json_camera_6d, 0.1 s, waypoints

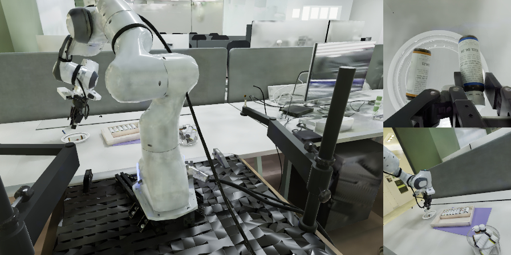R -610 -9 1231, -36 92 18, -61 -37 69, 23. Camera 525, 0 -93 -38
{"arm": {"position": [-0.610, -0.009, 1.231], "rotation": [-0.702, -0.141, -0.698, -0.615, -0.373, 0.695], "gripper": 0.023}}

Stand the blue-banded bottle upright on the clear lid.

{"arm": {"position": [-0.600, -0.020, 1.224], "rotation": [-0.701, 0.264, -0.663, -0.710, -0.351, 0.611], "gripper": 0.000}}
